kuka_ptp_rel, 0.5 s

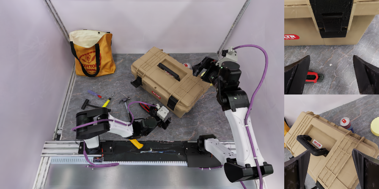R joints 6 55 70 -34 3 26, 306 -255 354, 95 8 -32, -6 -92 -40, 82. L joints -77 99 36 47 -32 -5, 182 -92 102, 71 -67 -23, -69 -72 -5, 80. Camera -166 9 954, 49 3 -87, 1 -100 -3

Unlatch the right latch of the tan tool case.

L: PTP_REL {A1 0.15, A2 0.91, A3 1.08, A4 -0.37, A5 -0.50, A6 -0.07}
L: GRIP(80.4)
